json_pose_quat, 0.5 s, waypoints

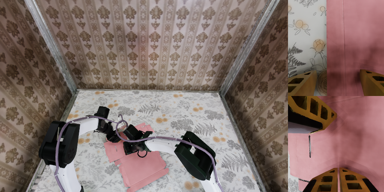R 274 113 15, 17 47 -86, 44 -82 -36, 0. L 364 177 15, 18 -46 -87, -89 -46 7, 56. Camera -81 7 856, 67 2 -74, 3 -100 0
{"right": {"position": [0.274, 0.113, 0.015], "rotation": [0.221, -0.944, -0.201, -0.138], "gripper": 0.000}, "left": {"position": [0.364, 0.177, 0.015], "rotation": [0.160, 0.830, -0.494, 0.202], "gripper": 0.056}}

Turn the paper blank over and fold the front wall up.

{"right": {"position": [0.270, 0.107, 0.003], "rotation": [0.206, -0.951, -0.198, -0.118]}, "left": {"position": [0.345, 0.169, 0.013], "rotation": [0.162, 0.830, -0.496, 0.198]}}
